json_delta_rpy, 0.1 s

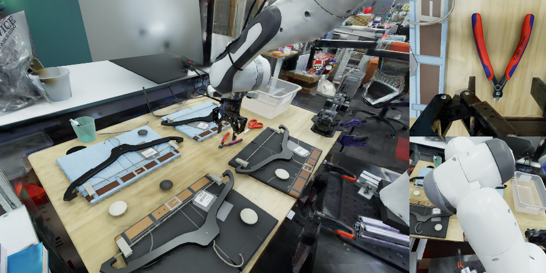R 570 -9 48, -1 0 -100, -99 11 1, 67. Camera 308 608 481, 42 -71 -56, -83 -55 7

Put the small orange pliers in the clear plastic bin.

{"arm": {"position": {"x": -0.2, "y": 0.2, "z": -4.1}, "grip": 0.76}}
